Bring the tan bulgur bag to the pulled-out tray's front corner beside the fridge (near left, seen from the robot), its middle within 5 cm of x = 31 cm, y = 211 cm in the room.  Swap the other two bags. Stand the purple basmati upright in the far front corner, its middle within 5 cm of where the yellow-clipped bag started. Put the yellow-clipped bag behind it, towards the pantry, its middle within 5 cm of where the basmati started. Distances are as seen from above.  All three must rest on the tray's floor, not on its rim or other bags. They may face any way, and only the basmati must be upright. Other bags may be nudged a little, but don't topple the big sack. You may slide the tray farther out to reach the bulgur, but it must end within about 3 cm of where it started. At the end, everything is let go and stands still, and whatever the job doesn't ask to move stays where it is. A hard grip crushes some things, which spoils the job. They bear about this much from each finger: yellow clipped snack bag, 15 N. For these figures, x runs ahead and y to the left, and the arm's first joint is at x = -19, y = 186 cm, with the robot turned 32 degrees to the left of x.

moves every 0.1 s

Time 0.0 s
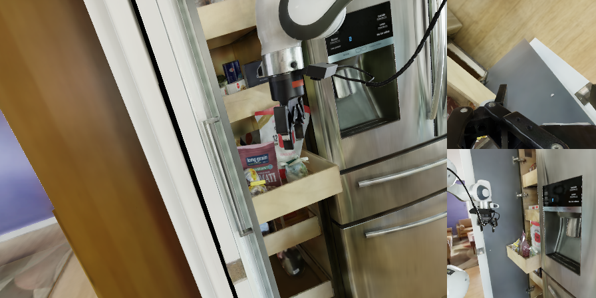C517 R530559402494600493450491414084e642483351

R500506505500505500493
R501511510500510499493
R501519518501518499484
R501525525501523498490
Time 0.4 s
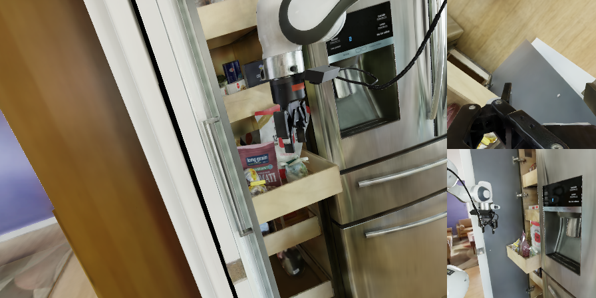C517 R531562403494600493442491419071e641483352

R501529529502526498481
R500531531502528498489
R500531531503528497479
R500531530503528497488
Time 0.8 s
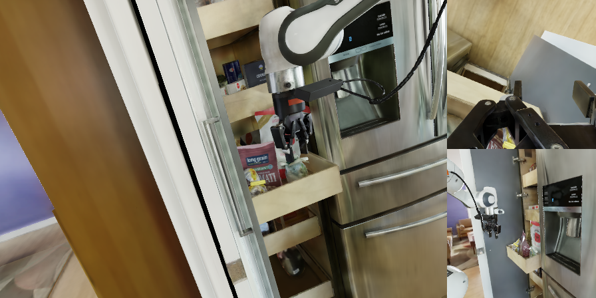C517 R532571412495600494422493438050e637482354

R500530530503528497478
R500530530503529497488
R500530530503529497478
R500530530503529497487
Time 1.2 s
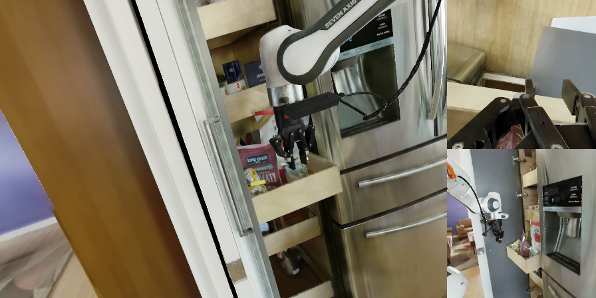C517 R533580420497600497408496462029e632483358

R500530530503528498478
R499530530503528498486
R499528532502528498481
R499527535502528498488
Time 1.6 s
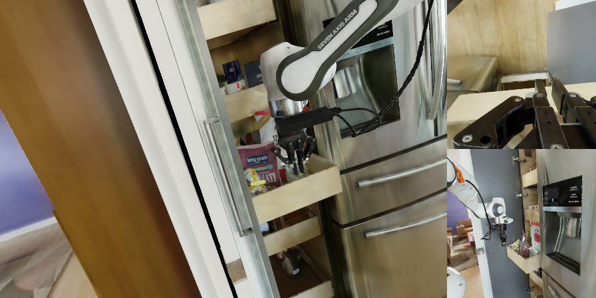C517 R533589427499600498401499489008e627483363

R497522541502528498489
R495517547502529498495
R493512552501528499500
R492509556501527500500
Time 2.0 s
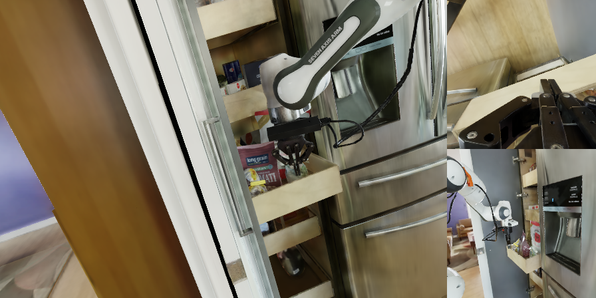C517 R534594439500600499402500517000e622485370

R492506546501521500500
R492509546501520500500
R492513546501521499500
R492511538501517499500
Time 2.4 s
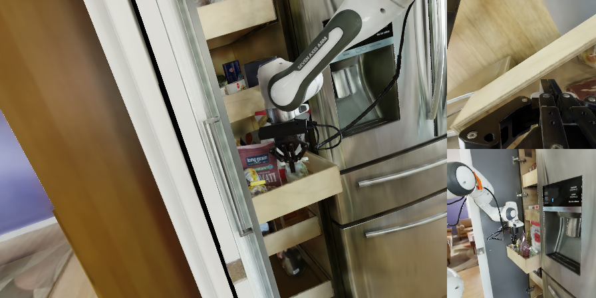C517 R533597450500600499407501537000e618488377

R493522530501512499500
R494532521502507500500
R495537512502504500500
R497538506502503500500
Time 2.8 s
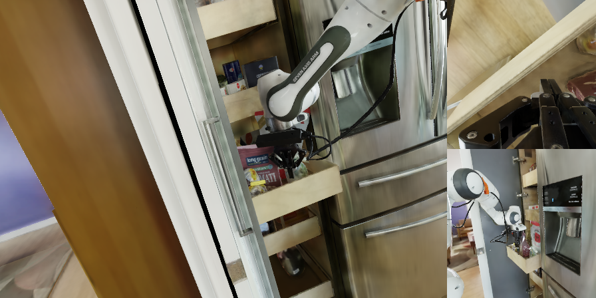C517 R532606455500600498410501543000e614491383

R500527499
R502515493
R503504488
R504498486
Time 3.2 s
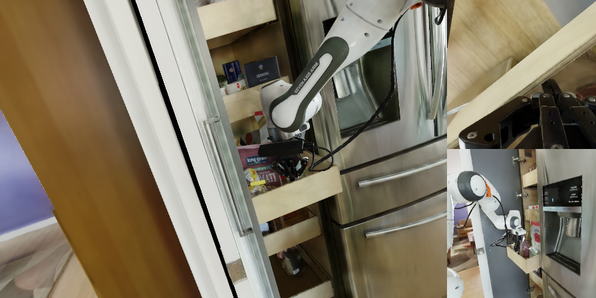C517 R532613453500600498410501544000e612492384

R507496475
R510494465
R514494453
R516494442
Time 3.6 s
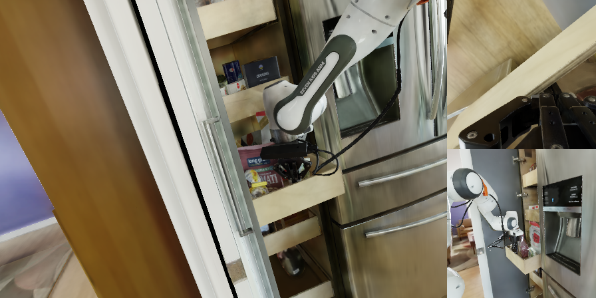C517 R533613448500600500410500544000e614490380

R517494441
R517494438
R517495439
R516495445
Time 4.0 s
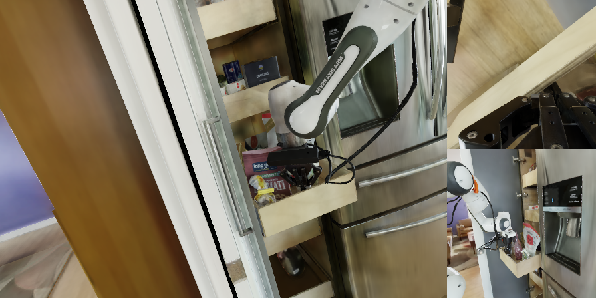C517 R536612433501600500410501543000e619486372

R516495446
R516495446
R515495450
R515495450
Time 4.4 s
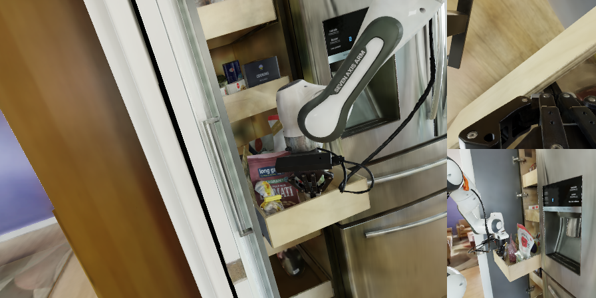C517 R540612420502600500410501543000e624484365

R514495452
R513495456
R511496462
R509496472
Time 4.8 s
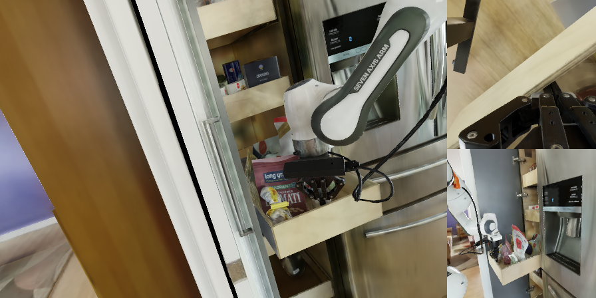C517 R542612409502600500410502543000e629483359

R507496478
R506496481
R505497483
R505497483
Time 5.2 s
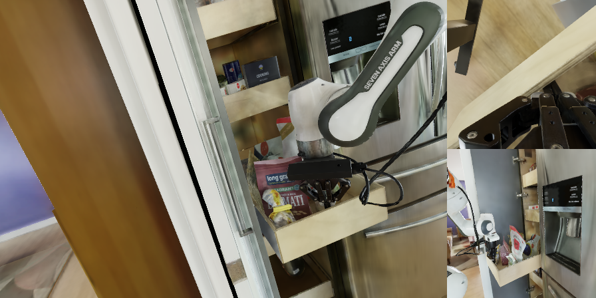C517 R544612405501600500410501543000e632483357

R505498482
R505498482
R505498481
R504498483
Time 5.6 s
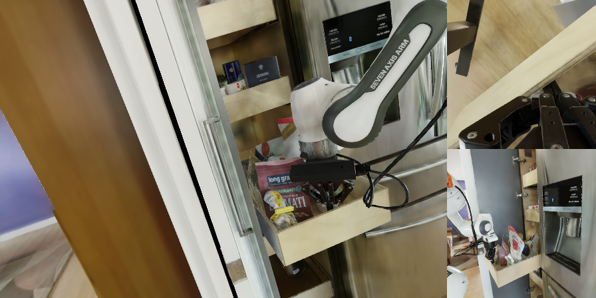C517 R544612402501600500410501543000e633483355

R504498486
R503498489
R502498491
R502498492
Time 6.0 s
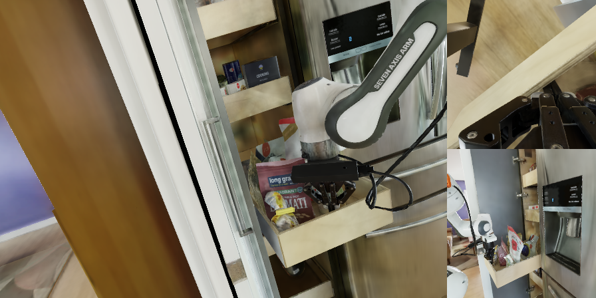C517 R545612401501600500410501544000e634483354

R502498492
R502498492
R501498494
R501499496
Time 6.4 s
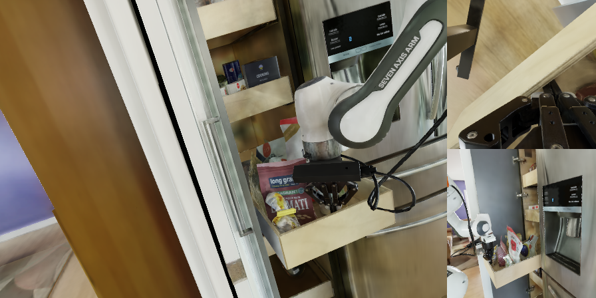C517 R545611399500600500411500545000e635483353

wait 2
R499500502
R499500502
R499500502
R499500502
R499500502
R499500502
R499500502
R499500502
R498487504
R498473506
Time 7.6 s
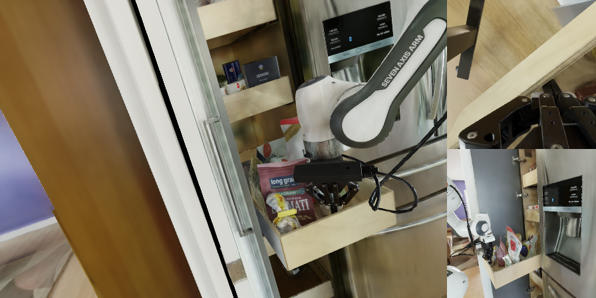C517 R545610399500600500411499545000e636483352

R494454510498505500514
R492439513497510500505
R488438515495516501510
R486443514494521501500
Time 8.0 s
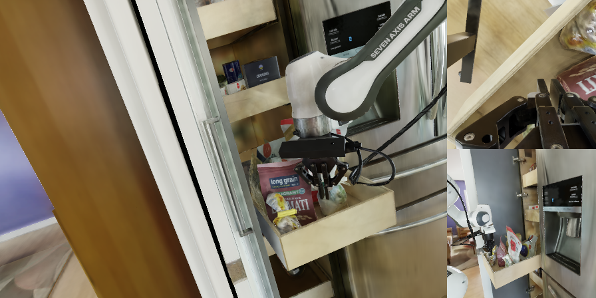C517 R541595402497600498416499554010e640483349

R485451513493524500513
R484455513492525500506
R482457514492525500512
R481458515492525500507
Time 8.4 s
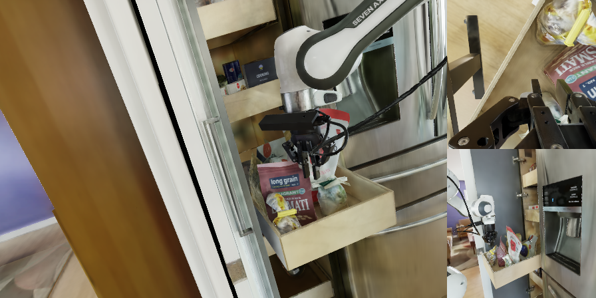C517 R536581405493600494432500573022e640483349

R478464520492525500514
R475469525492526500509
R474480530493523499512
R475489531494520499506
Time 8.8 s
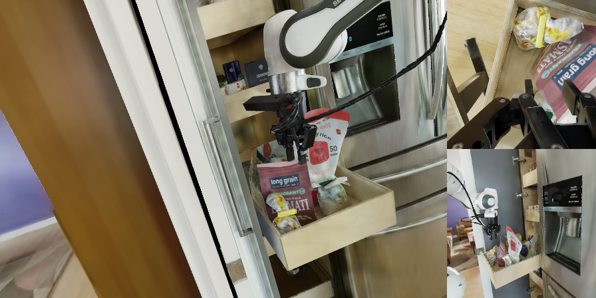C517 R529571411489599492452502588037e636483352

R478495528495516498505
R481498524495513498500
R487498517496508498500
R490498515497506498500
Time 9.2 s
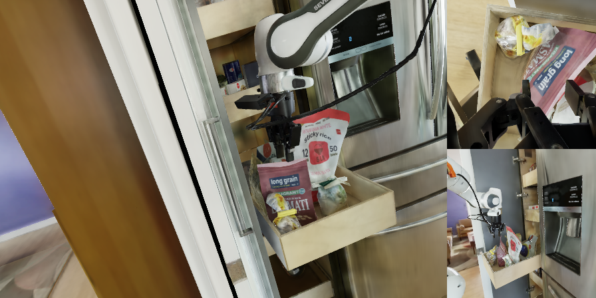C517 R524571417487599490463504593039e631483358

R493499514498505498500
R494499513498505497500
R495499514498505497500
R495500514499505497500
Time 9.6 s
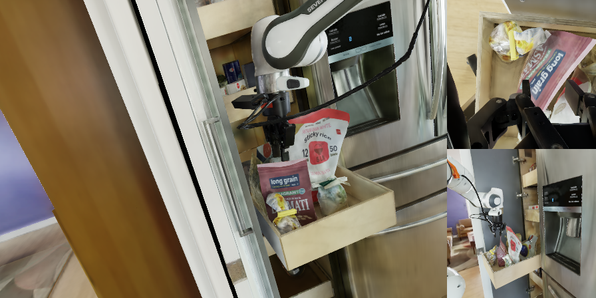C517 R522571419486599490468505594039e629483360

R496500514499504497500
R497500514499504497500
R498500513499503497500
R500500511500502497500
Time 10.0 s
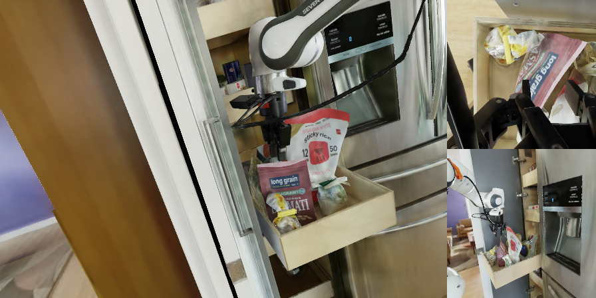C517 R520571421486598490471506595039e628483362

R501500509500501497500
R502500508500500497500
R503500507500500497500
R503500507500500497500
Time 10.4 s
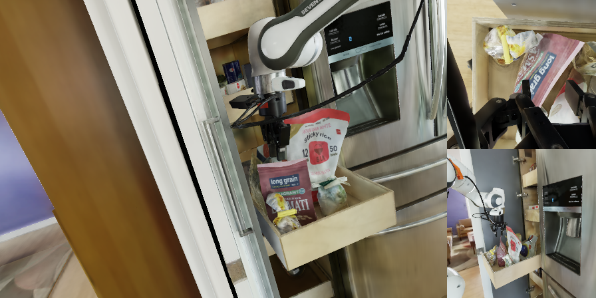C517 R520571422486598490471506596039e627483362

R503501506
R501501505
R501500503
R500500501
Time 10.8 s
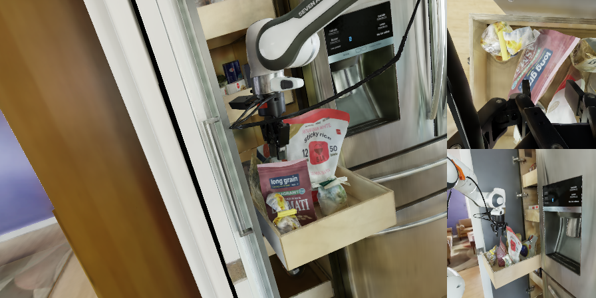C517 R520571423488599489471507596039e626484363

hold
hold
hold
R501503499500505500500
R500507499500509500500
